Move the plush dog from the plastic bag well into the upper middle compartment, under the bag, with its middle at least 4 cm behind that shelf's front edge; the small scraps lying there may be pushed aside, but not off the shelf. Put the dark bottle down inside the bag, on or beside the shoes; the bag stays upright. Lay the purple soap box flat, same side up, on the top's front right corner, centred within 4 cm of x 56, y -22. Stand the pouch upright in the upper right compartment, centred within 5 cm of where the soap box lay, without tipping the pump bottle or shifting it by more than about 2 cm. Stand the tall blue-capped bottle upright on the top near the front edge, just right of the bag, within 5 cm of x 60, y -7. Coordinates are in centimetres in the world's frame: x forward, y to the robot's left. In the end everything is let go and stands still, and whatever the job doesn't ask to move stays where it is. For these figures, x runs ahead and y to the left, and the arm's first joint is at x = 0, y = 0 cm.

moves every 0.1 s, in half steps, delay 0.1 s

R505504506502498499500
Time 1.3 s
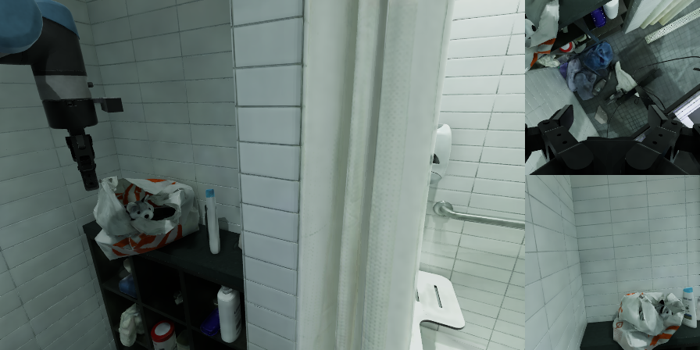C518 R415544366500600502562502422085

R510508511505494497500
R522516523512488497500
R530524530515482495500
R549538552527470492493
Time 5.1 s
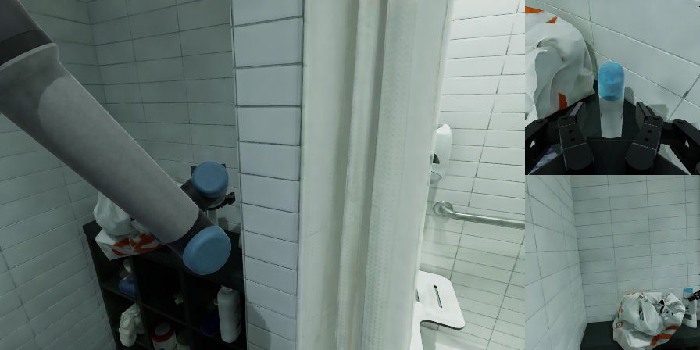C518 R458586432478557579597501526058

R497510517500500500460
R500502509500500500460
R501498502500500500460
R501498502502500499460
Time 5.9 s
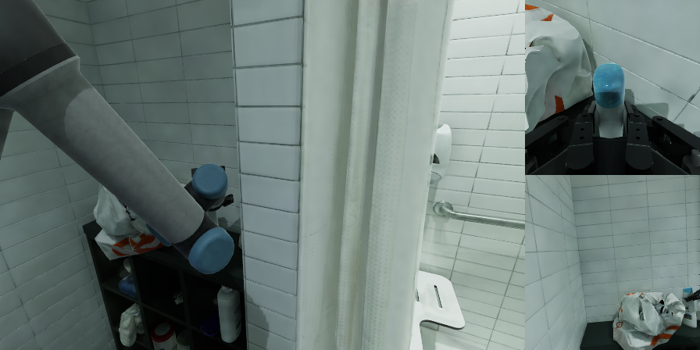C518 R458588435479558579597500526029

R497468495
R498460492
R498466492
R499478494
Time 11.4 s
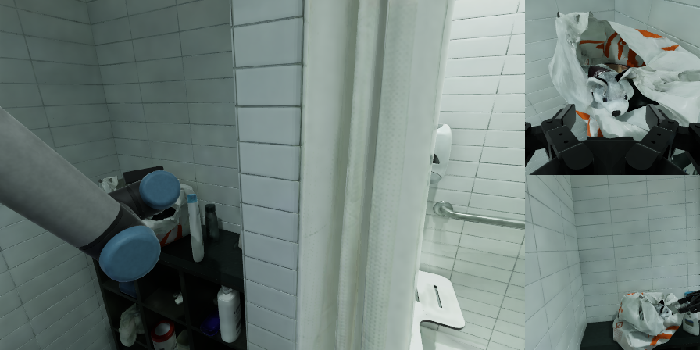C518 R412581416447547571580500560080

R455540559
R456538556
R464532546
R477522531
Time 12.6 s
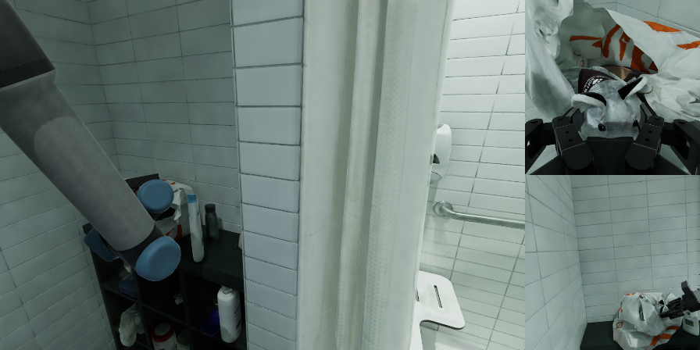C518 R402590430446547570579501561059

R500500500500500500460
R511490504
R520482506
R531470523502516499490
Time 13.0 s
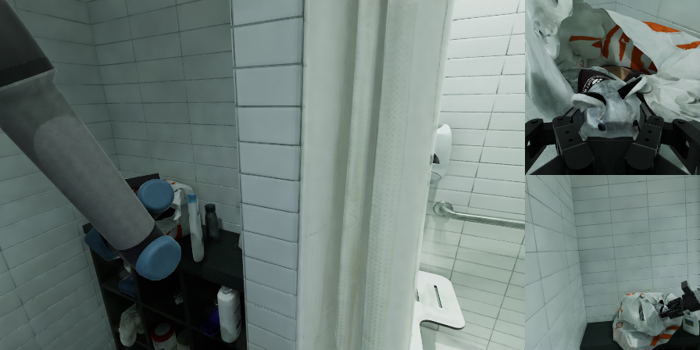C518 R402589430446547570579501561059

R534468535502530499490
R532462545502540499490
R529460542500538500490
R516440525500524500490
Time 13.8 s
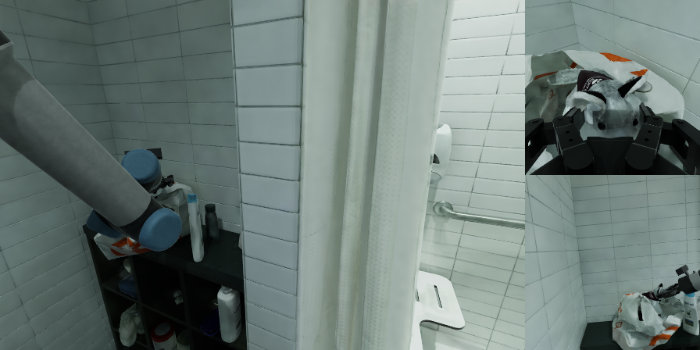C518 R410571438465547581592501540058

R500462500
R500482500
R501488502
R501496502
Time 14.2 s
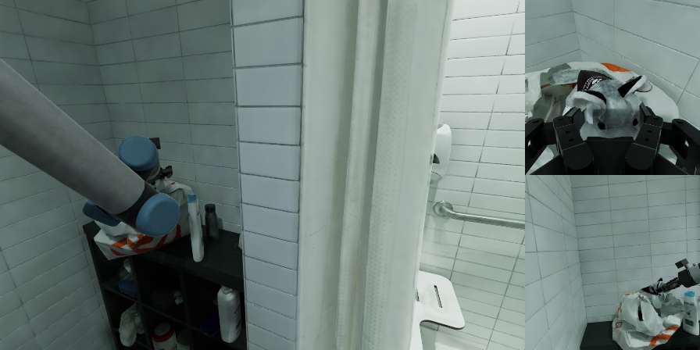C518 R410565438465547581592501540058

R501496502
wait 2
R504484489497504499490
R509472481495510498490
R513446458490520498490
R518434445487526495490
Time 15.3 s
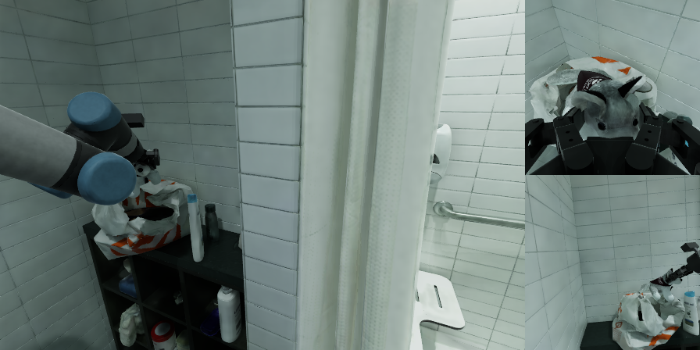C518 R412551420484562577598502519057

R467490354454524495490
R465494355455524494490
R464516371458522495490
R463536385463518496490
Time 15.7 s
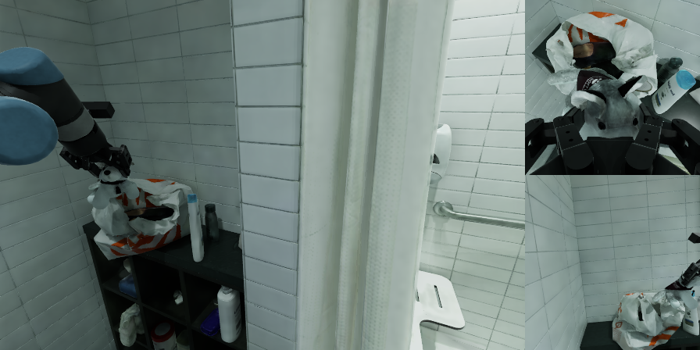C518 R406549395497581558600502503057

R463576422471512498490
R465602444477508498490
R467630476487502500490
R470640492491500500490
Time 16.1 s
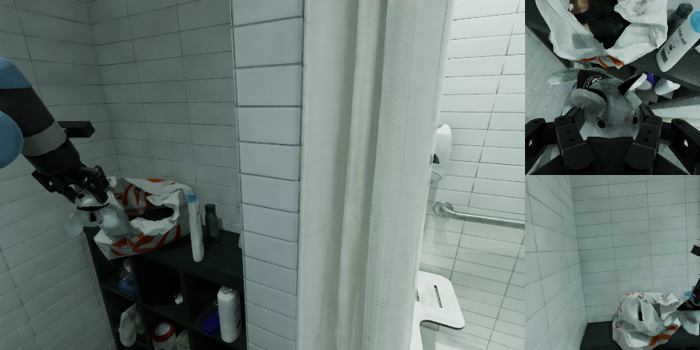C518 R400562381502590543600500496057

R471648505494496501490
R470648507494498501490
R470650507
R471650509
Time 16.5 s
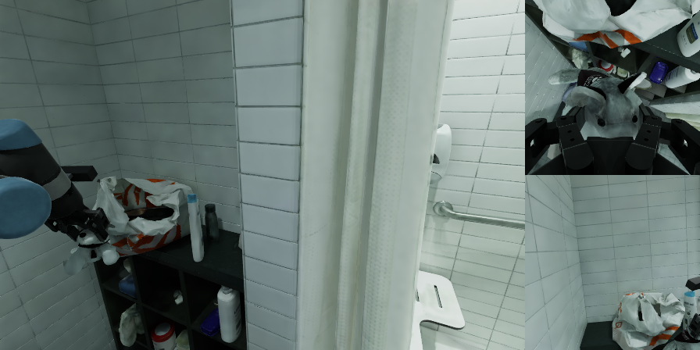C518 R395587382501592540600500497056

R473650508500504500460
R476648509504508498460
R476648509508514498460
R476650511511516499490
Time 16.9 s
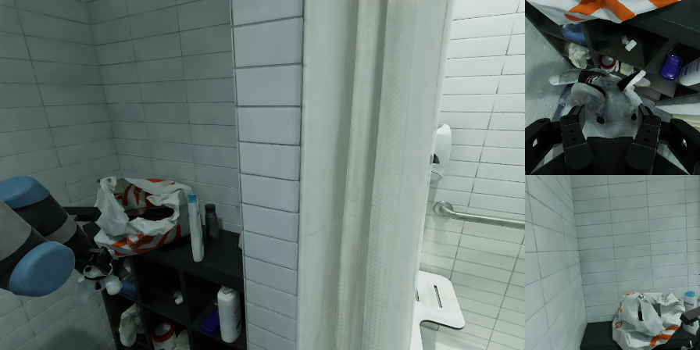C518 R390613384503591542600499494055

R480648514515520499490
R482648517517524499490
R491644528528528498490
R496642537536530496490
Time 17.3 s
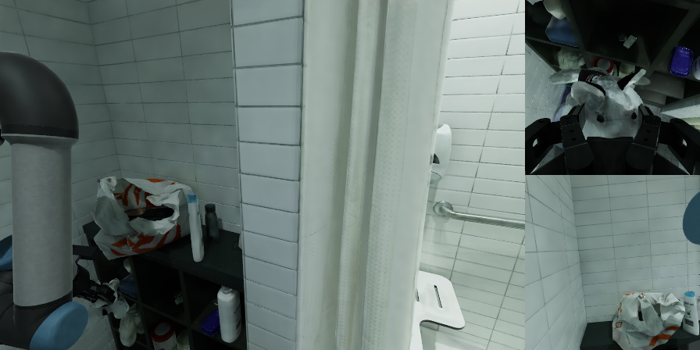C518 R387639388510586551598500481055

R510630550548532495490
R517616560555534494490
R530598574557534495490
R537588582556532496490
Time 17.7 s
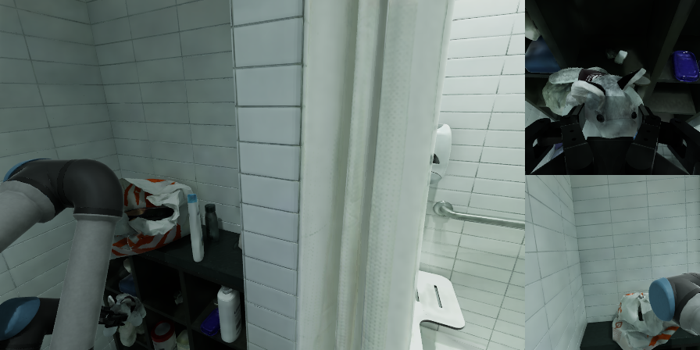C518 R389662398524566571593506462055

R545564596541524498490
R548548601529516500490
R550524607512506501490
R551516604
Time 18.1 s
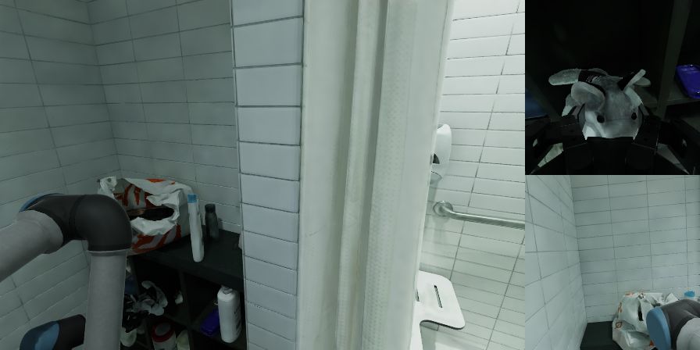C518 R396672416536547581587516453055

R553508603
R553506608500498500490
R550504600
R545504596499498503490
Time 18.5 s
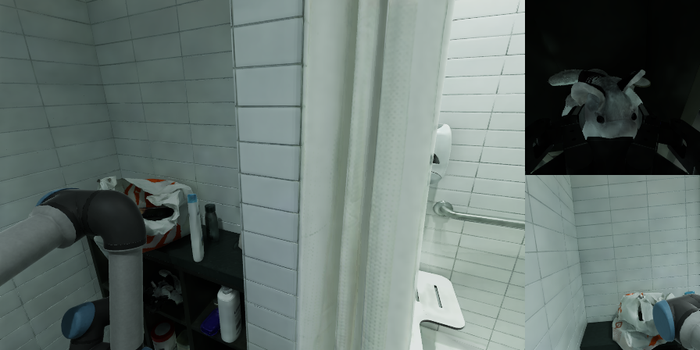C518 R405674435535546581587516453055

R534512568495498504490
R525518548493498503490
R512524521491500504490
R507524510491502504490
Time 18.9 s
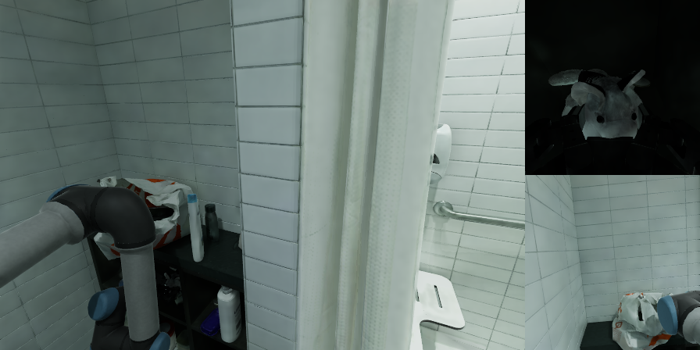C518 R411677447533550580587517454055

R503516501493502503490
R503506501
hold
hold
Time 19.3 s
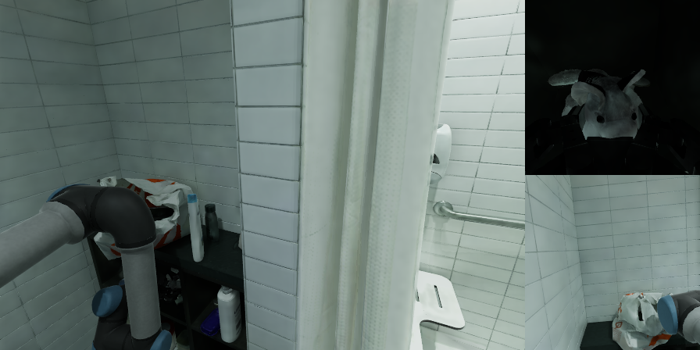C518 R411680447533553578587516453055

R502498499500500500530
R502498499500500500530
R502498499500500500530
R500498500500500500523
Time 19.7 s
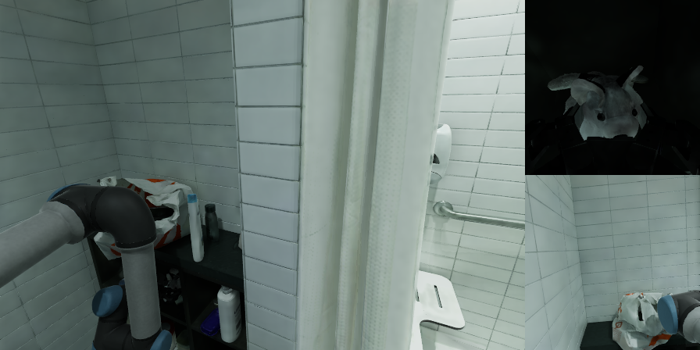C518 R411680447533553578587516453068

R500498500500500500511
hold
hold
hold
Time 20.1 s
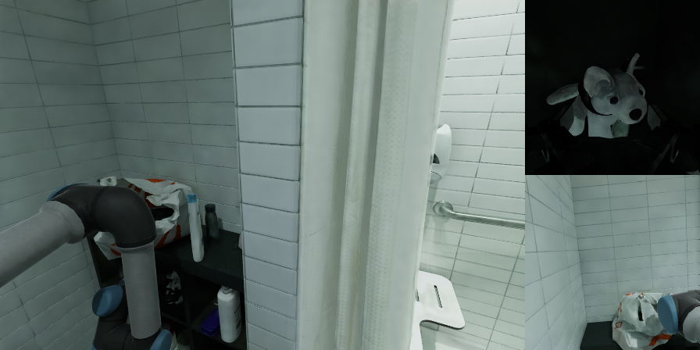C518 R411679447533553578587516453085

R494500487
R490498474
R477496447504500498500
R468494427503502496500
R453494396505502496500
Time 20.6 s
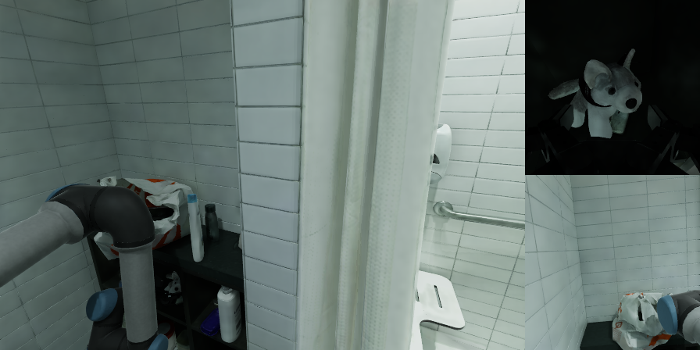C518 R409678442533552579587516453085

R447492379503504496500
R459480371493502494500
R473468378482502495500
R507454397471500494500
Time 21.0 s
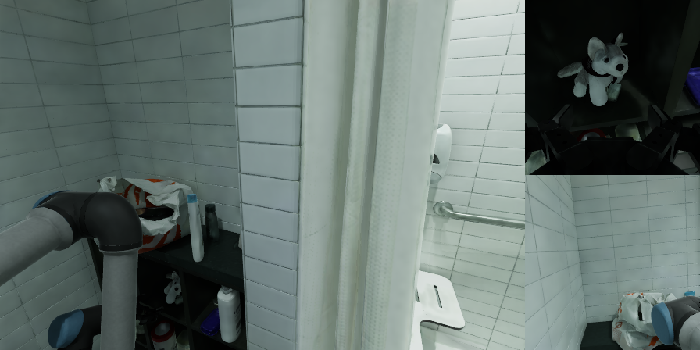C518 R402675421536552578586513451085

R529450416468500493500
R574458436473494495500
R600474444483490497500
R625498456495488498494
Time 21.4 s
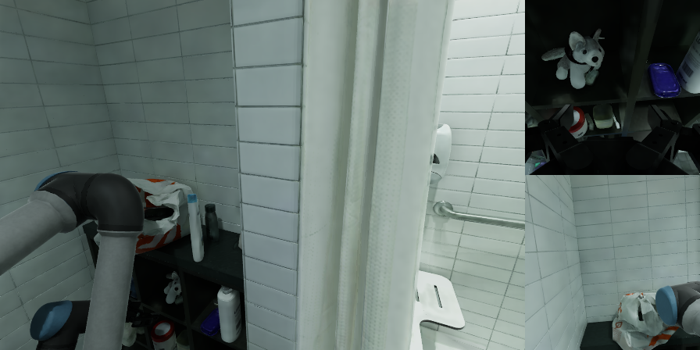C518 R409667407537563568587502451085

R627512464501488497494
R618546482512490492492
R601568494522492490500
R574592507529496486500
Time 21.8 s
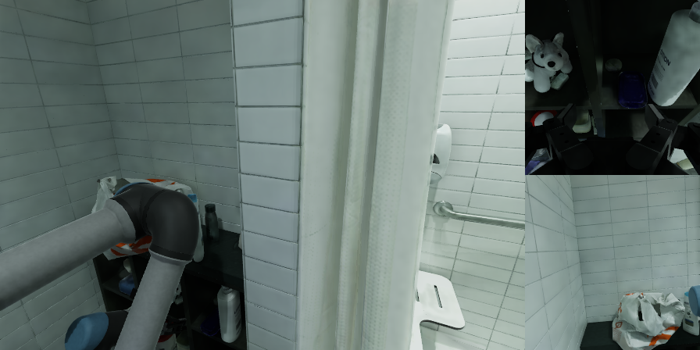C518 R431670402534559573590500457078

R559594512529498486500
R540584514525500488500
R534570511520500491500
R519546507514500496500
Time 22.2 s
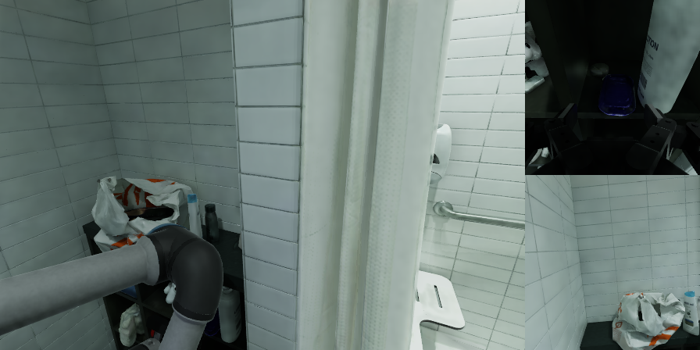C518 R442685405538543582591500458077

R512532501509500496500
R502516499
R501510497
R496506497
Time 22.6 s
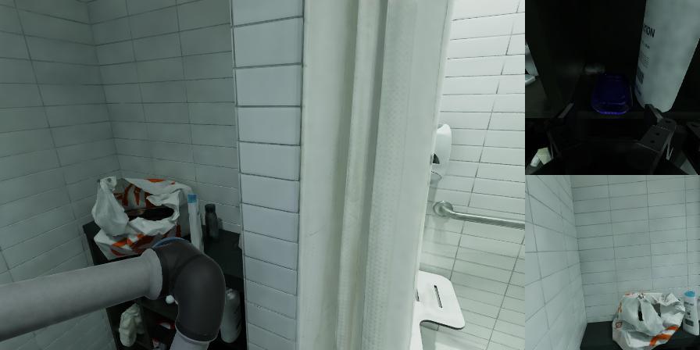C518 R445689405539537584591500458077

R496504497
R496504497
R496504497
R497504499
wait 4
R505508515
R512516530
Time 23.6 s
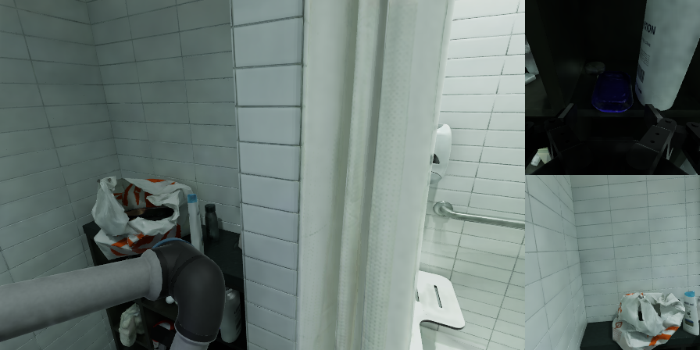C518 R444690405539537584591500458077

R522526552
R528528564
R527522562
R524516551
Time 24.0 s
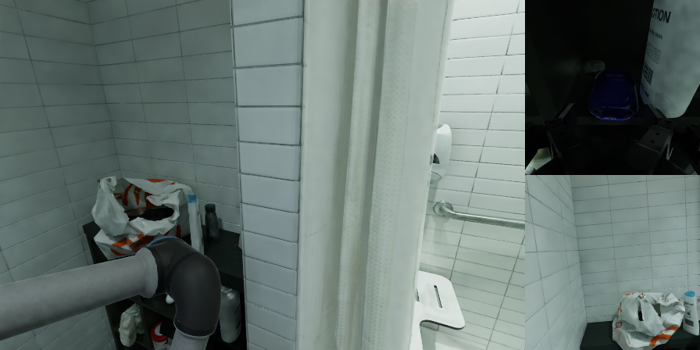C518 R448695414539538584591500458077

R519510535
R516508530
R509502518500500500460
R504498509500500500460
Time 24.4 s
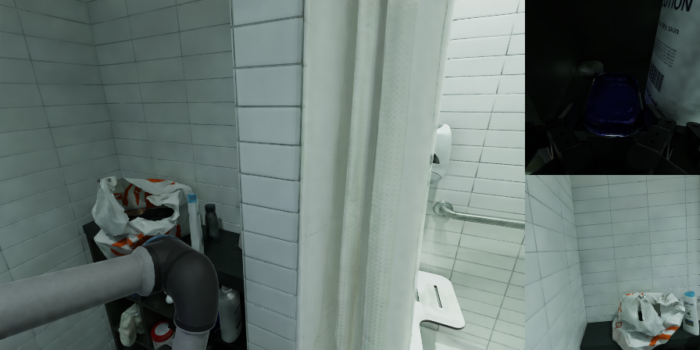C518 R451698420539538584591500458076

R502494504500500500460
R502494504500500500460
R502496504500500500460
R502496504500500500460
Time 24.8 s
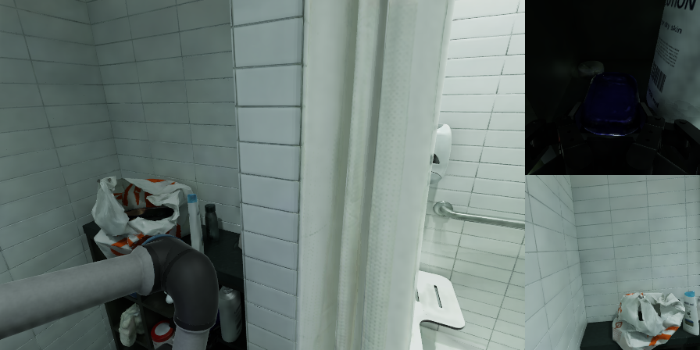C518 R451698420539538584591500458061

R504496503500500500460
R501496502
hold
hold
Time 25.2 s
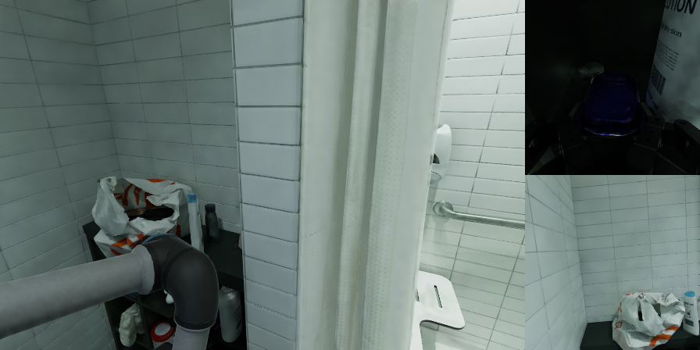C518 R451697421539538584591500458061

hold
R498484496
R496470491
R487460473
R480464458
R480472458
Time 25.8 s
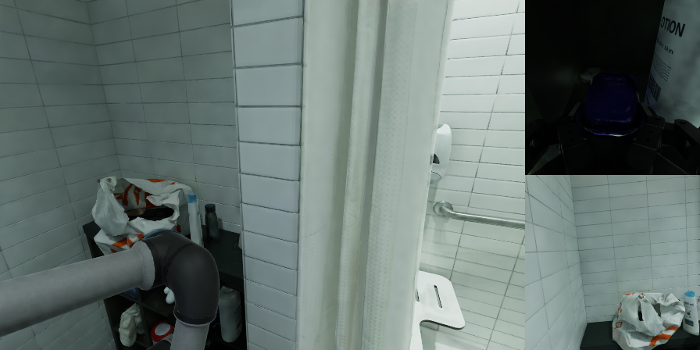C518 R449693418538538584591500458061

R486480469
R494490487
R499496494
hold
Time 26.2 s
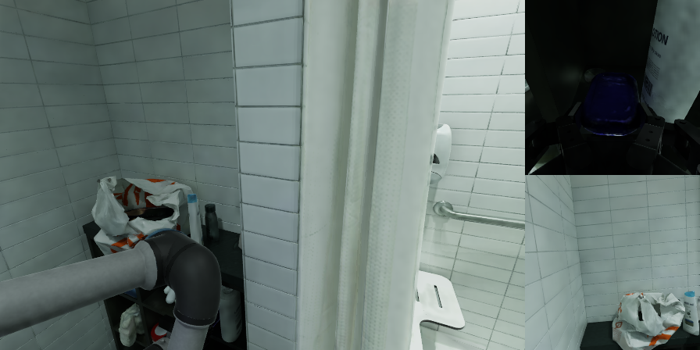C518 R447689413538538584591500458061

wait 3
R496494486498502501490
R489490472495504503490
R478478444487508506490
R472472427482510509490
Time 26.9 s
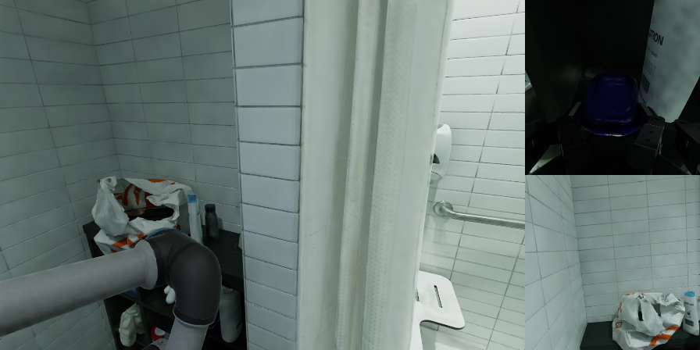C518 R446688410539540583590500457061

R471450410477514513490
R474434406474518515490
R488402422475520516490
R501384442475522516490
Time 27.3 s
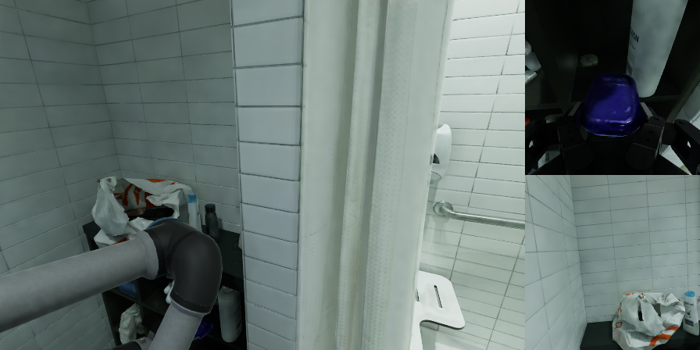C518 R441679394543555572586500449061

R513368463478520515490
R516364468480518514490
R520360477486512509490
R522360481492508506490
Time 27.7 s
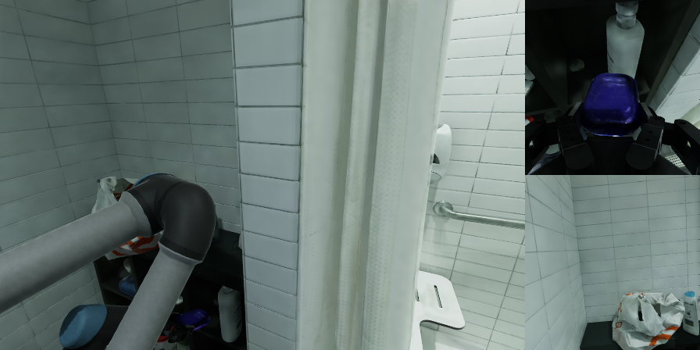C518 R443656387545568559579500439061

R526360485500504500490
R526360485504500498490
R529368491506496495490
R528374493506496495490
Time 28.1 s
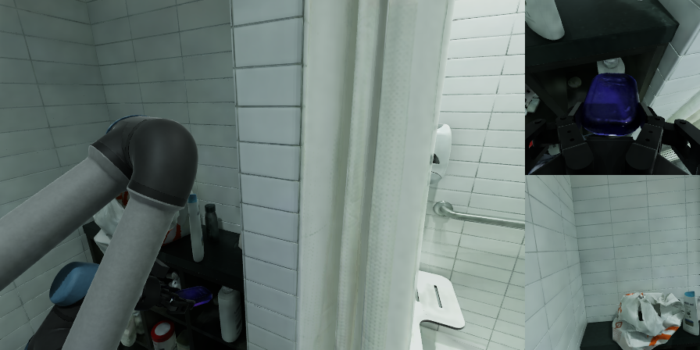C518 R447631384545568557578500438061

R538402511510492493490
R547424524514490491490
R563468550522482485490
R572494568527478483490
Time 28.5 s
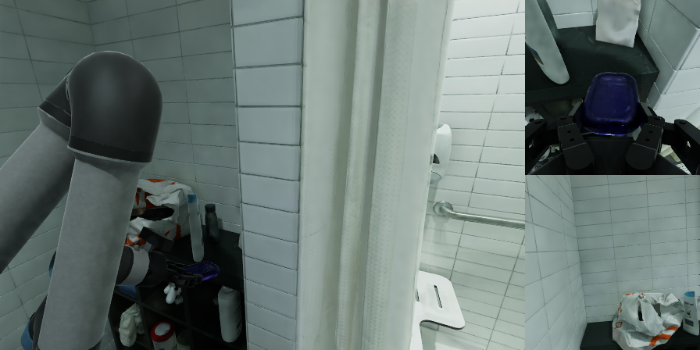C518 R454613387545562564581501442061

R577520579529476482490
R575528580530478484490
R559536565523482487490
R547538553517486490490
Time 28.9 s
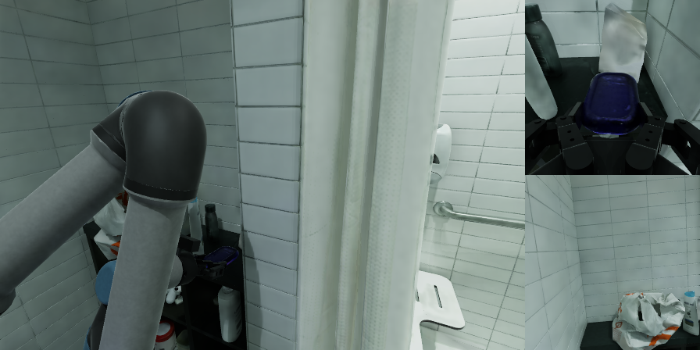C518 R468615400541543580589501454061

R523536531506492495490
R513534518
R503530507
R503528507
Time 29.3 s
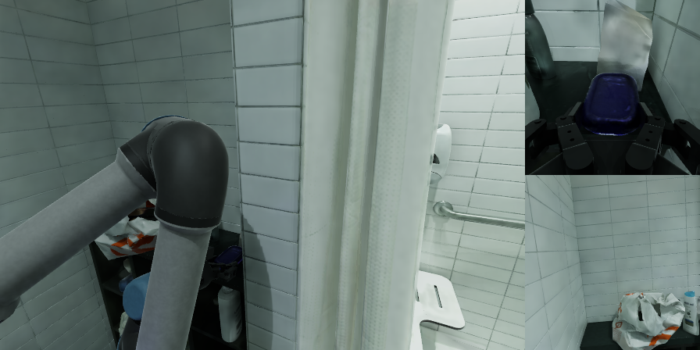C518 R472621406539538584591500459061

R502518504
R499512503
R498504501
R498504501
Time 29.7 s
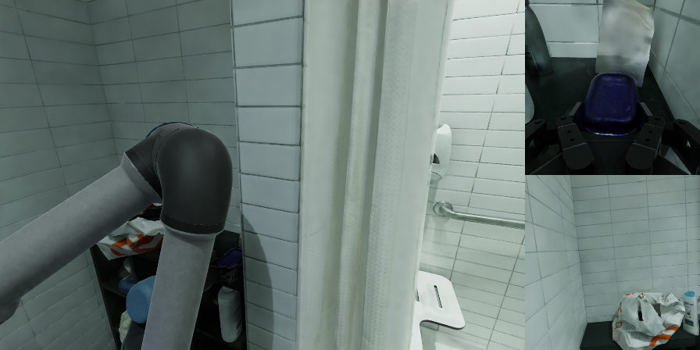C518 R473624407539538584591500459061

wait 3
R500502500501500502519
R500502500501500502519
R500500500500500500519
R500500500500500500514
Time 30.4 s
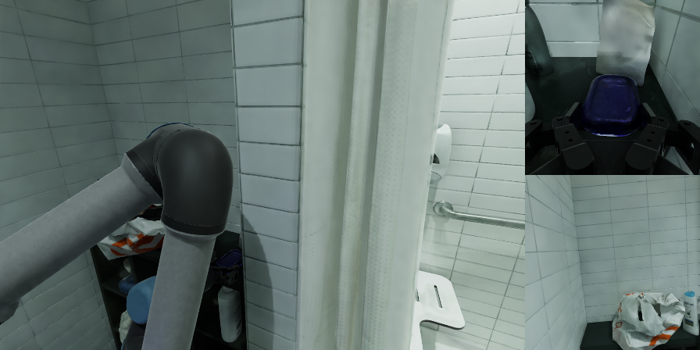C518 R473624407538538584591500459072

hold
hold
hold
hold
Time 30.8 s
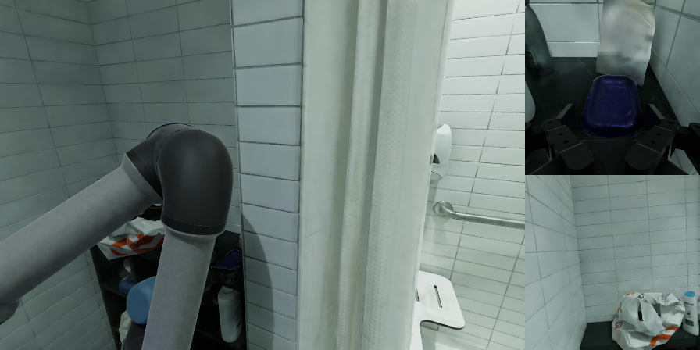C518 R472624407538538584591500459080

R495486489
R491472480
R483442464497500499500
R479422455496498500500
R478390466483494506490
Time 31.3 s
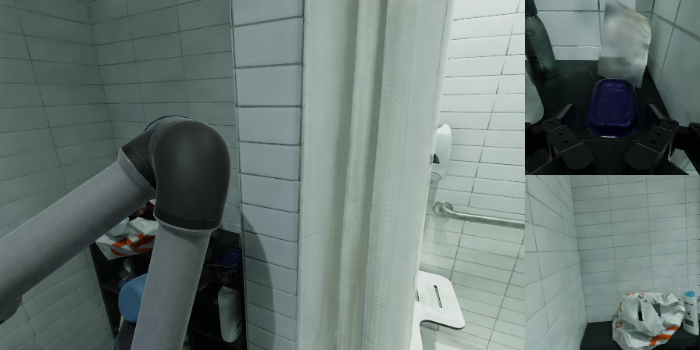C518 R470618403538539584591500459080

R480374485470490512490
R488372508462486513480
R488404508471488509489
R492410515471488509490
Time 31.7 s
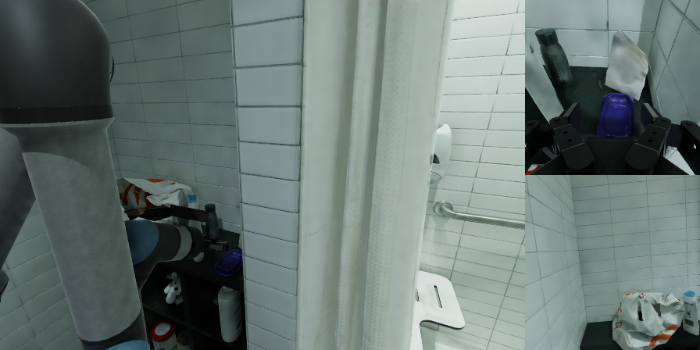C518 R468598400530555578593500464064

R489432510478492506500
R491412533470486507494
R490442531478488506494
R490412553468482506495
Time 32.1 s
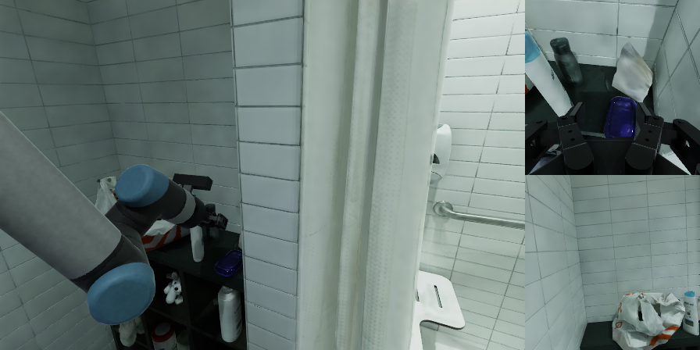C518 R466585403522569569596500471056

R487420577463478506500
R487402612456470505500
R486424621458468504500
R487432619461468505500
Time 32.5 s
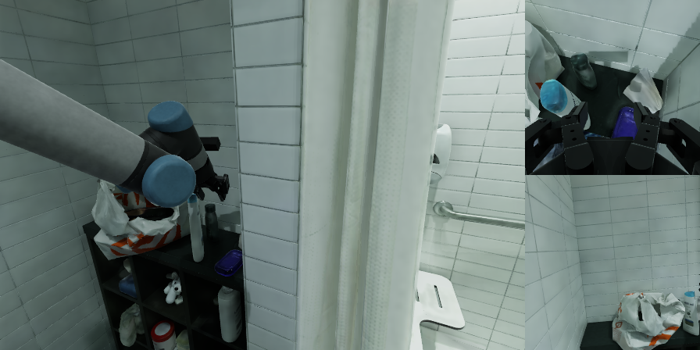C518 R464571418509584554599499485054

R482462603464472504500
R478488590470476503500
R467534566476482500500
R462562551480486500500
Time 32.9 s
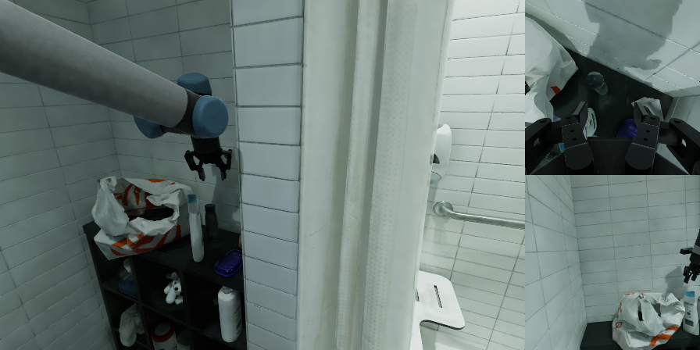C518 R461565436500594535600499502054

R462578531487490500500
R467570524489492501500
R478550515494494501500
R483536510496496500500
